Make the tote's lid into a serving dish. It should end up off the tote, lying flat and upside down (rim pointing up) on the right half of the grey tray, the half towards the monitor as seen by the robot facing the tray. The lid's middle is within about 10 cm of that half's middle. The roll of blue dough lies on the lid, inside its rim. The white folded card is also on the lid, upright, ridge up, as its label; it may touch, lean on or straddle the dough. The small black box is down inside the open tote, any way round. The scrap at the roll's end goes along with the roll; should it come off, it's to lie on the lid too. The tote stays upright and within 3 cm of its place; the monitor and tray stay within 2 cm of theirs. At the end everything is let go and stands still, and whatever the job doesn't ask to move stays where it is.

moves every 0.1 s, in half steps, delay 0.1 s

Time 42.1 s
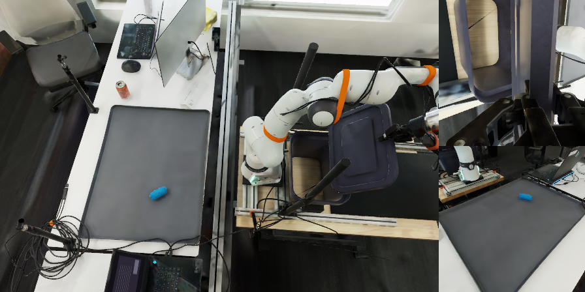C562 R668750390442581505419442506020e601711410

R488492497
R488490500
R490490501
R490492501
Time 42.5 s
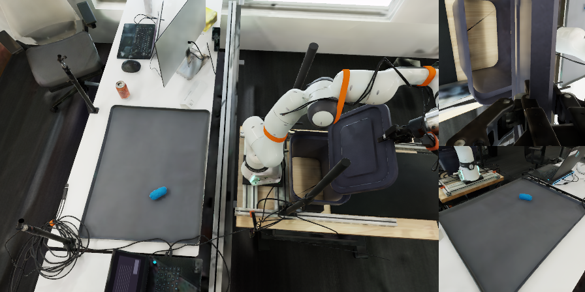C562 R668750389442581504419441507020e600710410

R492494502
R495498501
hold
hold
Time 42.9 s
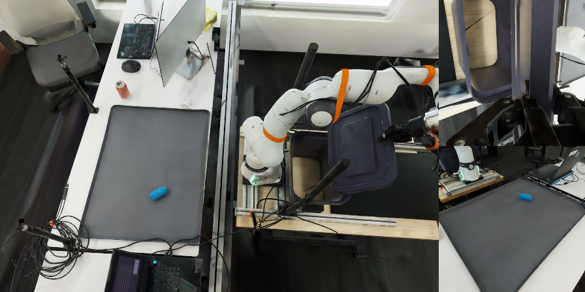C562 R667749390442581505419442507020e599709410

hold
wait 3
R501496494500502500490e504502498
R499488474498508496490e502500492
R495476441497518494490e498498483
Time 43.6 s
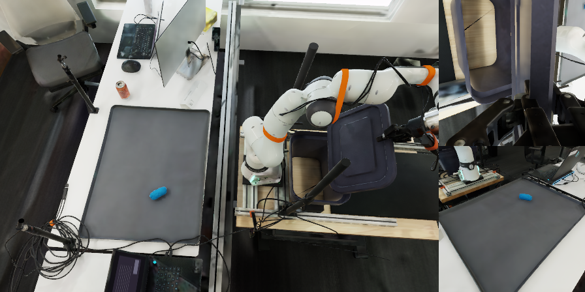C562 R667749389442581505419441507020e599709410

R487460402494530487490e492494470
R476442366492540482490e485488459
R464426336492550474490e477484448
R444412313489560468490e468480440
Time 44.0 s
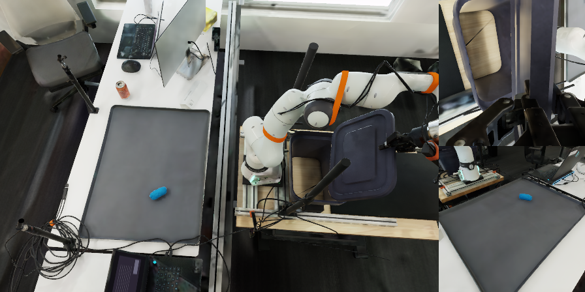C562 R663745375446584509419445521020e597708406

R421402297486568464490e458478436
R397392290484574460490e450476434
R372386287480578458490e442476436
R344380291476582458490e436478440
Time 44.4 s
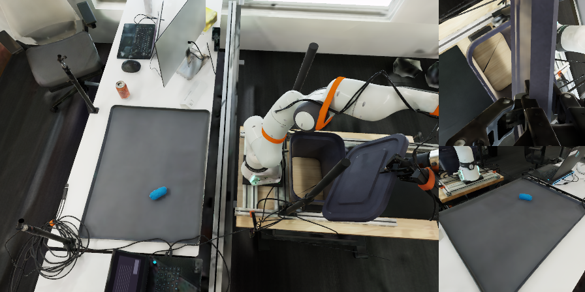C562 R644728340466592519427461557020e590704397

R391414358479560469490e456486461
R371410367476562470490e453486466
R347404374472566472490e450488471
R298390366466578471490e443488471
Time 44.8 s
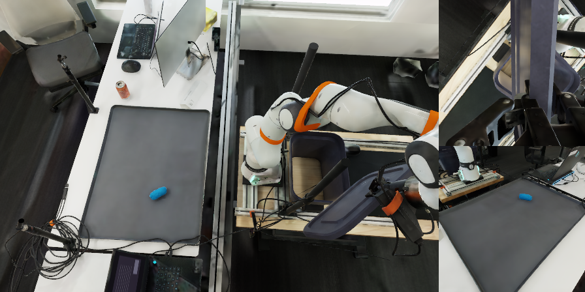C562 R622716319485597520445475580020e581701390

R345412401472558477490e456492477
R321408414470562476490e447490481
R303404432468566479490e441490486
R269396444463576481490e438490492
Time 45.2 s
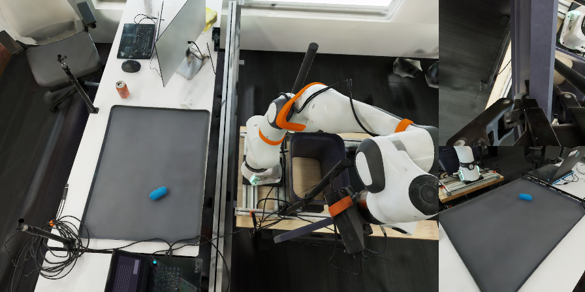C562 R590704304501599511474490596020e571699387

R248390465463578481490e433490496
R250394489462574482490e432490502
R267402511462570485490e436492507
R298412526465564489490e447494516
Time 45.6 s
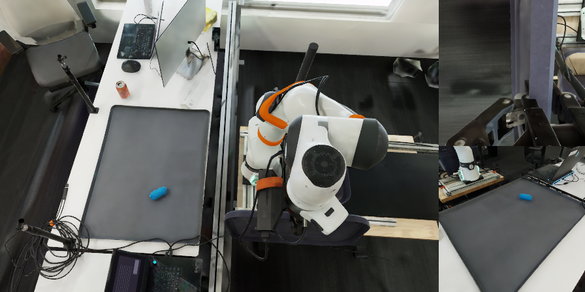C562 R549691301510599495514504599020e561698387

R333422533469556494490e460496516
R371432531471546497490e473496514
R407440525477536500490e484498512
R446450513480524502490e495498509
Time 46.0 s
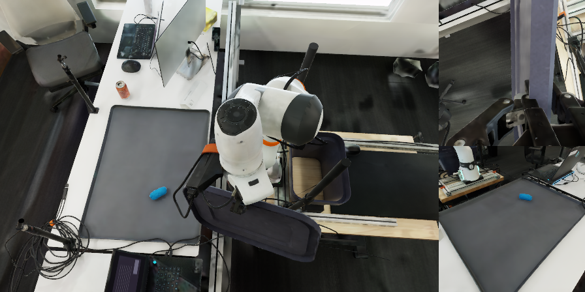C562 R519684308512598482542511590020e553697389

R482458499484512504490e502500504
R503464490485506505490
R513468485485502505490
R513470485488502505490
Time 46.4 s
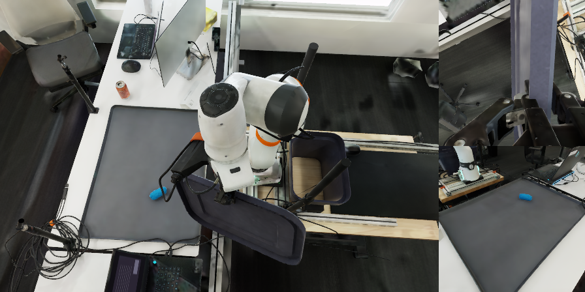C562 R514682311511597478549513586020e551697390

R512470484488502505490
R512472484488500505490
R511476485490500506490
R507482492493500505490
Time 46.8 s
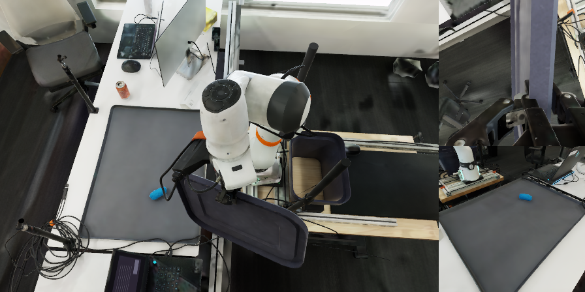C562 R514680310511596475549516586020e551697390

R501492498
hold
R495502501
R495504501
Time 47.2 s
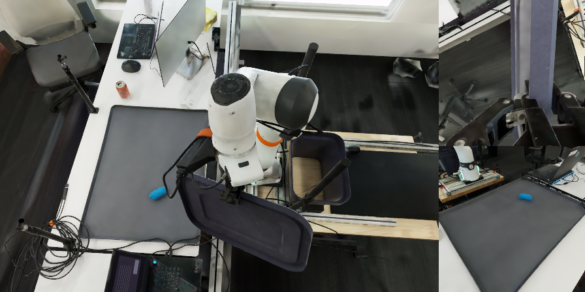C562 R516678309508596473549520585020e553697390

R496504500
R498504499
R498504499
R498504499
hold
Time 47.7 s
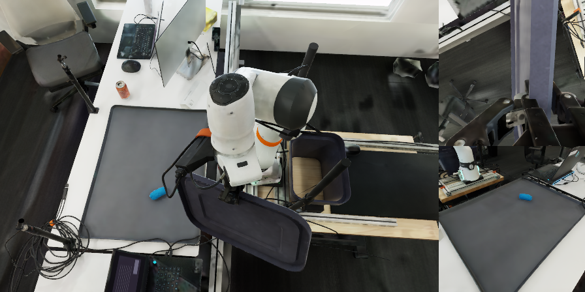C562 R515678309509596473549519585020e553697390

hold
R496502500501502498490e496500500
R480506502501510498490e493500500
R455516506504522498490e488500500
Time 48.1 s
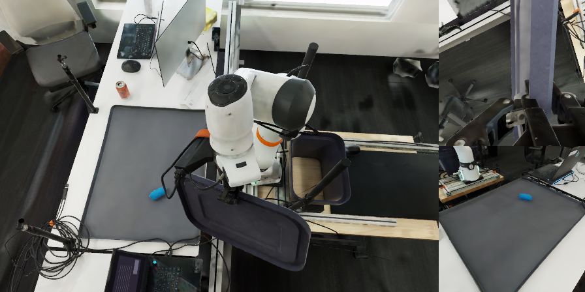C562 R514678309509596473549519585020e552697390

R422528510507538495490e483500502
R393542517511552493490e477500503
R367556527514566492490e470500504
R341570539517578491490e466500506
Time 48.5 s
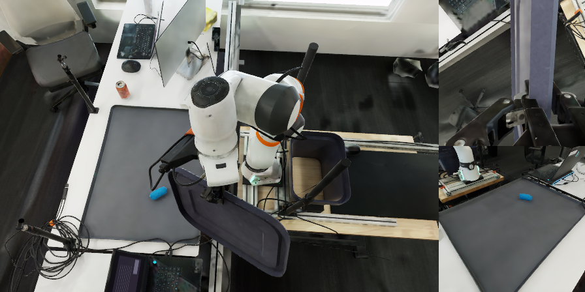C562 R503682311507596474563516576020e551696391

R323584554519588490490e464502507
R315598568524596491490e461502507
R307612585527602493490e458504508
R304624606531608495490e457504510
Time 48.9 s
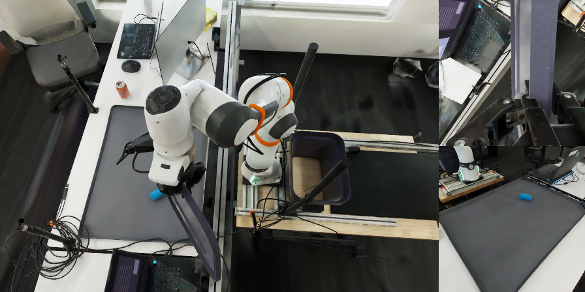C562 R476694319502598480589507544020e545697392

R306636628534612497490e458504513
R312646648537614500490e460506514
R322654663539616504490e460506514
R338662676543614506490e460506516
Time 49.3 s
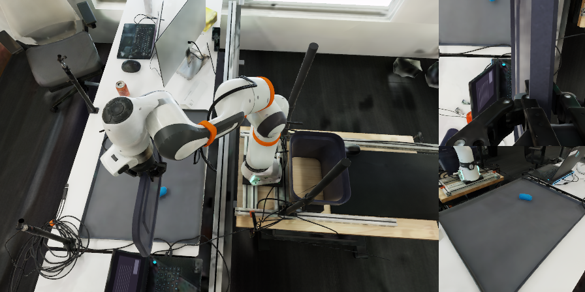C562 R445715340498600496600502491020e538697394

R357666687547610511490e460508516
R375666696549606515490e460510516
R394666702552600518490e461510519
R415662707552592521490e463510520
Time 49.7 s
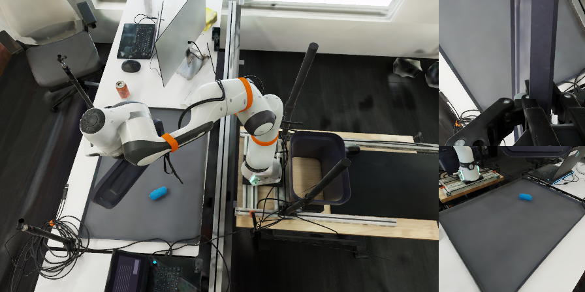C562 R421741369499598518580512441020e530699398

R434658705554584522490e465512521
R451652696555576525490e466512519
R468646683554568527490e467512518
R480640671551558527490e468512519
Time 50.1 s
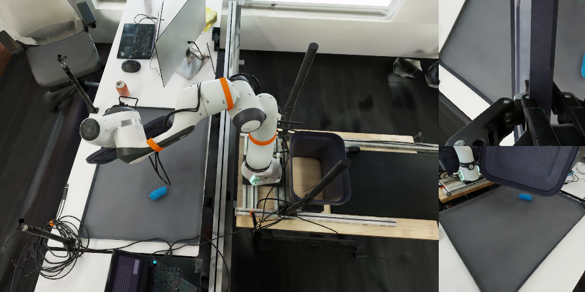C562 R409767402504591541546535418020e524701402

R493632660549550526490e471512518
R502624647547542527490e474512517
R512616632543534525490e477512516
R517606614539526525490e479510516
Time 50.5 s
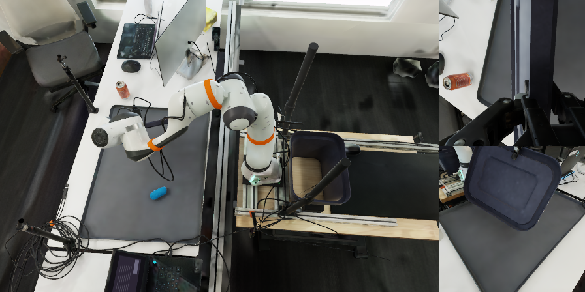C562 R408790428508581558519555419020e518704406

R520596597535520523490e482510515
R522584582531516523490e485508514
R523572569527512521490e487508511
R520560553524508519490e491506508
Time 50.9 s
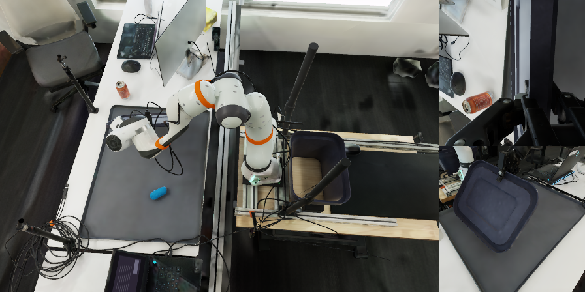C562 R412807444510574567504567426020e514706409

R515546541520504517490e493504505
R509530528518502513490e495504504
R503512515515500511490e497502501
R496496507512498507490e501500498
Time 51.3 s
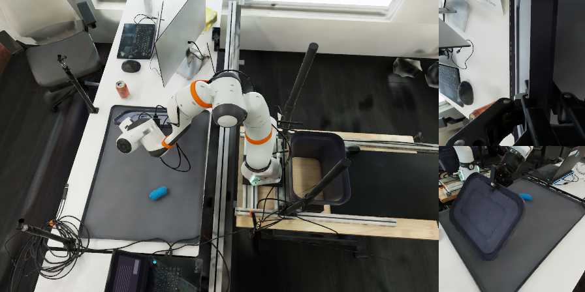C562 R416817451509570571496571430020e512707410

R490486501510496506490
R487482499510496506490
R487482499510496506490
R487482499510496506490
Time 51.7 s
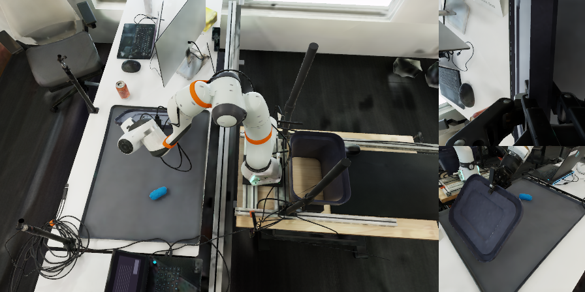C562 R417819452509570571495572430020e512707411

R487482499510494506490
R490484497509496505490
R495488493505496503490
R501492491
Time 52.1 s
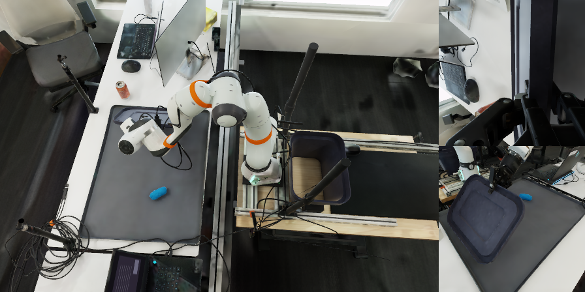C562 R415817452507568573495574433020e512707411

R503494495
R505494499
R506494501
R506494501
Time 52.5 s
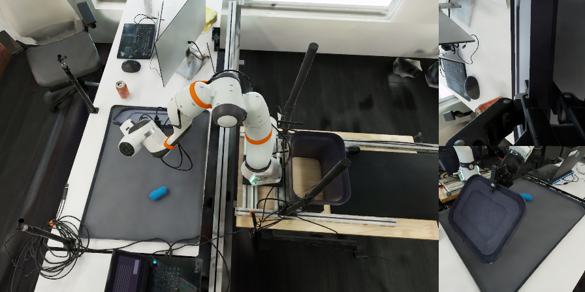C562 R415817451505567574495574433020e512707410

R505494503
R503496502
hold
hold
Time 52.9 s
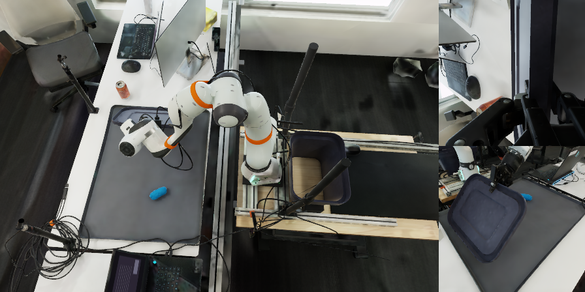C562 R415816451505567574495574433020e513707410

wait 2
R501530498501506494490
R500560496503510490490
R498586480503510490490
R490604466502510492490
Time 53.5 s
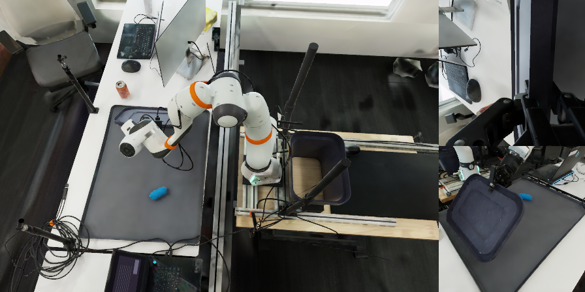C562 R417819451508566575495575434020e511708410

R481586468503508495490
R477582464505504496490
R475578460505504499490
R474566464
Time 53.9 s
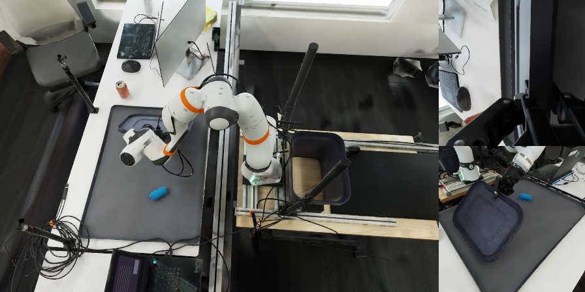C562 R418831446512565575496576435020e504713410

R476578461
R477594456
R478590462
R478598462498502499527
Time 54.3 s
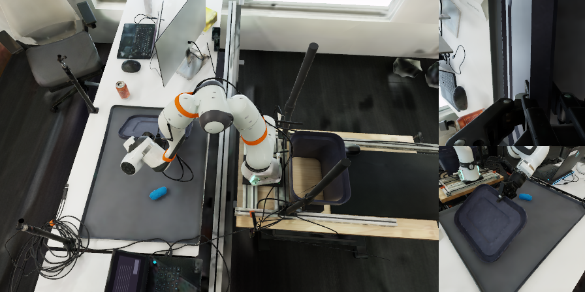C562 R417838441512563576496577437020e498717409

R480604463498502499528
R479606465496502500528
R480606470497502501519
R479598472497502501510
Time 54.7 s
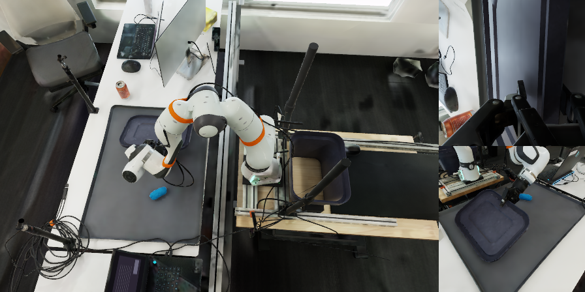C562 R417848436512563577496578437041e493723408

R479592472
R479572465
R478556457
R478540450
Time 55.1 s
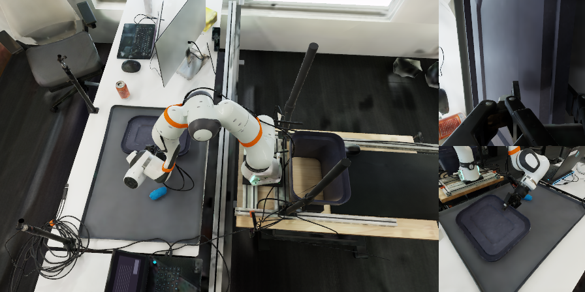C562 R416857432513563577496577437047e488729407

R479530444
R484498433
R490472422
R492432422497506498531
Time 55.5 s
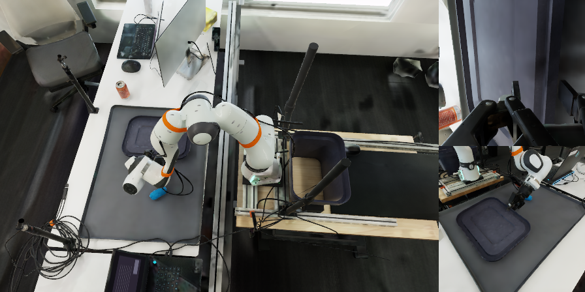C562 R413858425510563577496578437047e487730404

R497398426497506498531
R502418448495506497528
R506450469494504494519
R510488487495504493510
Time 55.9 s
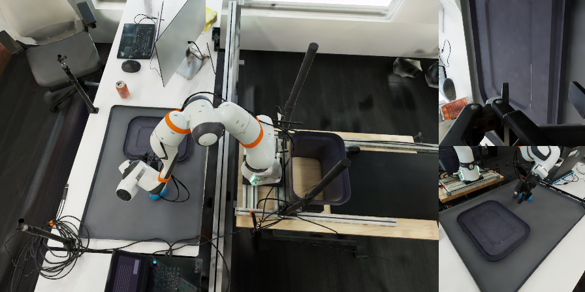C562 R411844416510562578493578438073e490726401

R515514495493504492500
R515526495493502492500
R515526495493502492500
R509522496495502493500
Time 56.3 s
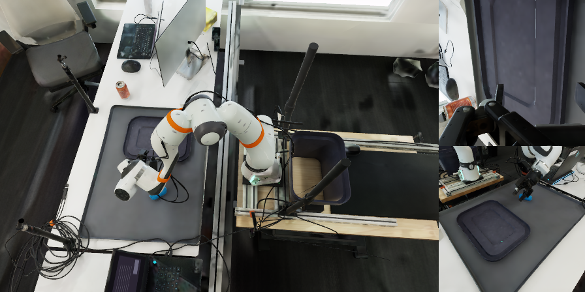C562 R412842415511563577494578437078e491725400

R504518498496502495500
R498514499
R493508500
R491504499
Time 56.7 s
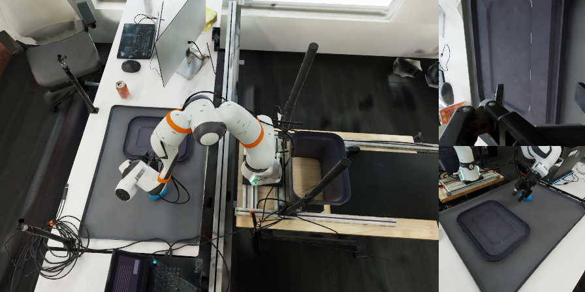C562 R414844415513563576496577437078e491725400

R489500498
R492500498
R495500497
hold
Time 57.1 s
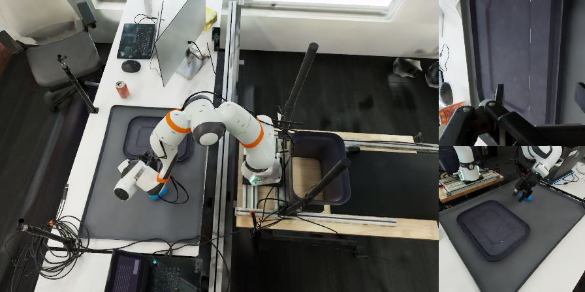C562 R413844415513564576495577436078e490726400

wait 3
R504506493497498498500e503496502
R513518478483492493500e508490509
R525534452465486484500e516480521
R542546427447478476500e527468537
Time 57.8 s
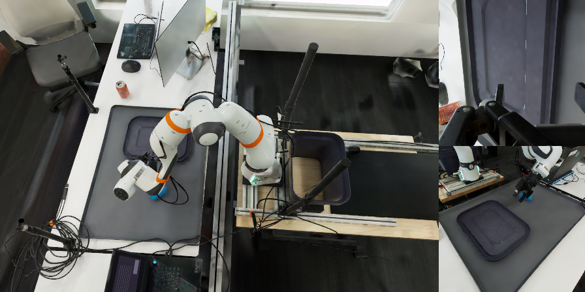C562 R413846413513567573498574433078e490726401

R556544403432468474500e541454549
R565528388422460478500e556440555
R568506380420456486500e570430555
R567486381422454494500e579424548
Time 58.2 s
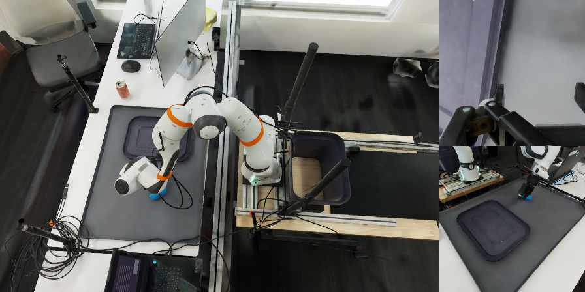C562 R418856394514590542520539410078e493722408

R561470392429454503500e584426539
R555462409439456509500e582430529
R549458431453462514500e579438520
R543462453466470515500e570446511
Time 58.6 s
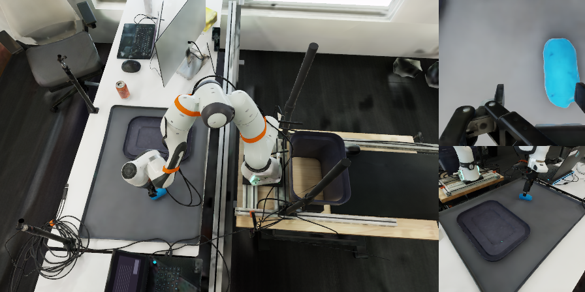C562 R421854378507599512537508407078e500716413

R540470475479478513500e556458503
R537480492491486508500e543468497
R532486500500492504500
R529490503
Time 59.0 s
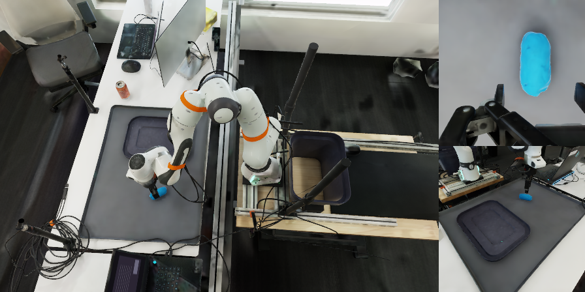C562 R423851372501600499546499411078e505712415

R526492503
R523492504
R523492504
R520492505
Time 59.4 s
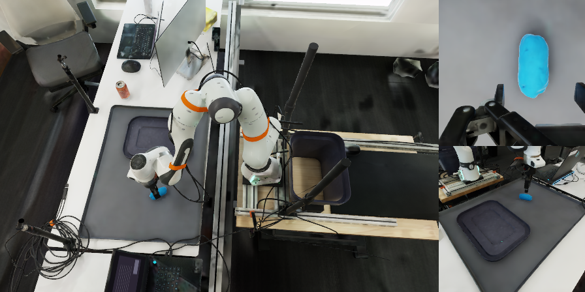C562 R424851372501600499547499411078e506712415

R515492506
R509494505
R502498504
hold
